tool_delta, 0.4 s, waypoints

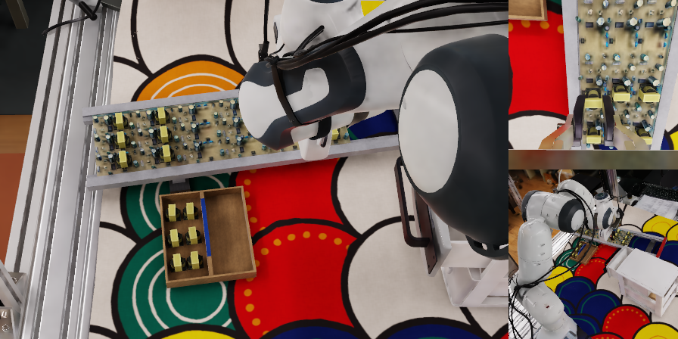R 82 811 597, -2 99 11, -18 -11 98, 17. Camera 892, 2 84 54, 100 -2 0

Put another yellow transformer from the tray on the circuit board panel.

R500501514500500500494
